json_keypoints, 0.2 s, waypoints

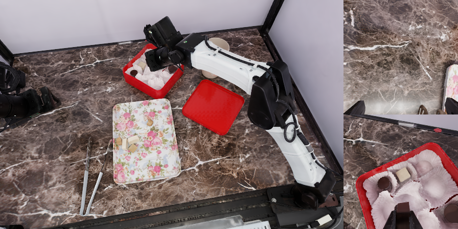R 523 -17 112, 58 37 -73, 39 -91 -16, 16. L 359 331 141, 44 -21 -88, 14 -95 29, 95. Camera -35 4 716, 48 -8 -88, -16 -99 0
{"right": {"points": [454.2, -61.6, 199.1, 516.6, -0.9, 114.6, 530.4, -33.4, 109.0]}, "left": {"points": [306.8, 355.5, 246.0, 367.3, 276.2, 157.8, 350.9, 385.3, 123.9]}}

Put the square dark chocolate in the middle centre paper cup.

{"right": {"points": [480.8, -63.5, 194.2, 545.9, -6.8, 110.3, 554.0, -24.8, 106.8]}, "left": {"points": [306.9, 355.5, 246.2, 367.4, 276.1, 158.0, 351.2, 385.2, 124.2]}}
